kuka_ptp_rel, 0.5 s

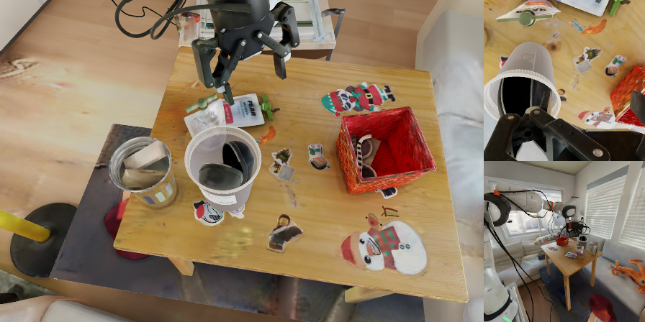R joints 6 11 -15 -91 17 113 -41, 674 -44 185, 24 18 -96, -49 87 4, 88. Camera 989 -67 557, -46 0 -89, 1 100 -1

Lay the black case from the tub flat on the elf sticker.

PTP_REL {A1 -3.46, A2 11.66, A3 0.59, A4 16.93, A5 1.59, A6 -4.68, A7 -5.72}
